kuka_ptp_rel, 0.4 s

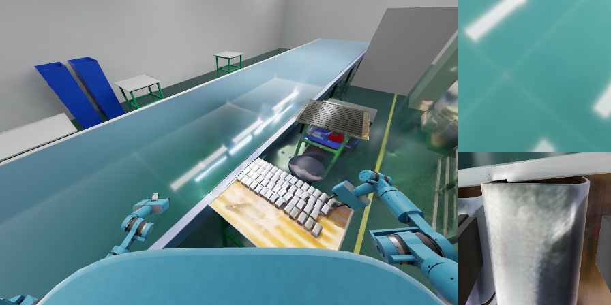R joints 135 -69 76 34 40 -68 -146, 540 -606 38, 23 20 -95, -71 -63 -30, 49. L joints -80 -90 105 -101 18 46 -22, 534 417 96, 74 1 -68, 1 -100 0, 72. Torso joints 432. Base. Camera 58 0 905, 73 2 -68, 0 -100 -3

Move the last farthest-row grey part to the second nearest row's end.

R: PTP_REL {A1 0.20, A2 -0.19, A3 0.02, A4 -1.11, A5 0.06, A6 0.71, A7 -0.59}
R: GRIP(48.4)
